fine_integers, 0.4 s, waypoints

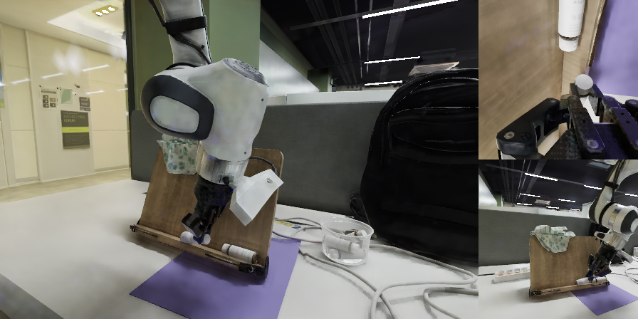R 477 -41 78, 24 39 -89, -97 6 -24, 20. Camera 85 -328 298, 88 45 -12, 46 -89 2
47714,-4135,7803,-18785,18945,1536,1995

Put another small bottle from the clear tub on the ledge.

49239,-4395,7749,-18716,18959,1349,23
